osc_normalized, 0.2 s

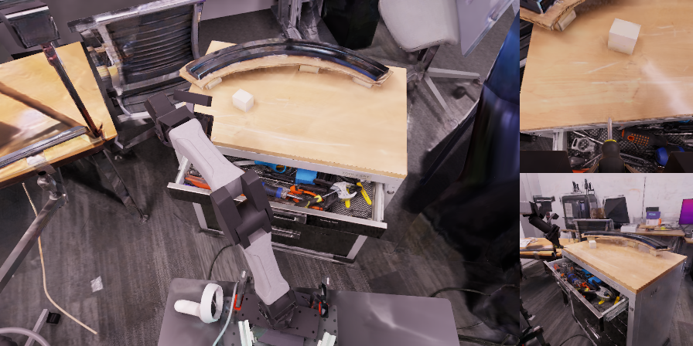R 356 293 58, 69 -12 -71, -10 -99 7, 26. Camera -200 5 854, 53 12 -84, 22 -97 0

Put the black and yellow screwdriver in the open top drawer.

[-0.033, 0.013, -0.007, 0.001, 0.024, 0.032, 1.00]
